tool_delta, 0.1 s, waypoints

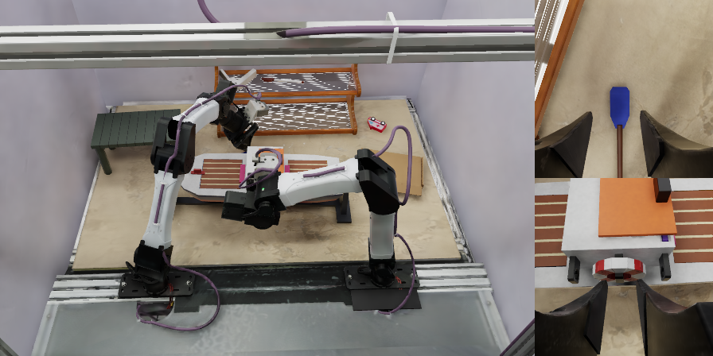R -9 998 824, 2 36 93, 100 0 -3, 33. L -77 1110 1128, 55 79 27, 44 1 -90, 49. Camera 1172, 0 75 66, 100 0 0

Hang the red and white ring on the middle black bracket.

R499500498501500500499 L500500500500500501501
